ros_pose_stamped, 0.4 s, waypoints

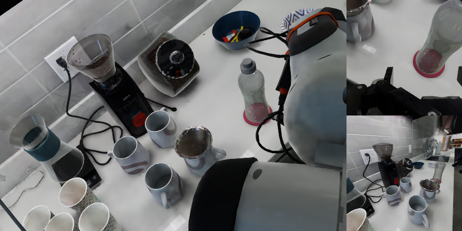R 542 87 152, 21 68 -70, 97 -21 9, 87. Camera -1 -1 846, 54 39 -75, 23 -92 -31
pose: {position: {x: 0.5417, y: 0.0875, z: 0.1522}, orientation: {x: -0.706, y: -0.593, z: -0.327, w: 0.209}}
gripper: {position: 0.0874}

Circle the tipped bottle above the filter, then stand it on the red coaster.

pose: {position: {x: 0.5959, y: 0.0917, z: 0.1458}, orientation: {x: -0.702, y: -0.534, z: -0.372, w: 0.288}}
gripper: {position: 0.0879}
